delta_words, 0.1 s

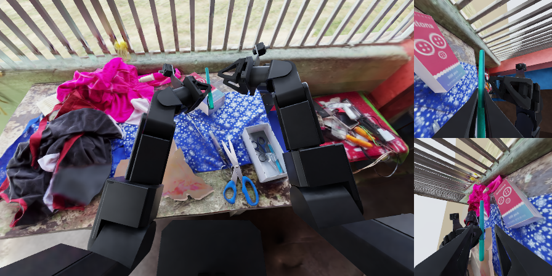R 53 352 420, -85 34 41, 45 87 21, 40. L 0 373 395, 67 29 68, 48 -87 -10, 10. Base. Camera 718, 0 86 50, 100 0 0

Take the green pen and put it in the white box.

R left 14 down 9 away 10 tipaway 0 open 1 L right 0 close 5 B500500500
